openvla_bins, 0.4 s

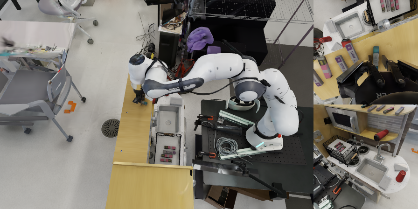R -86 -19 1212, 0 52 85, -41 78 -48, 35. Camera 1469, 0 -51 -86

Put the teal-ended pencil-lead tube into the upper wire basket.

128 128 128 128 128 128 90
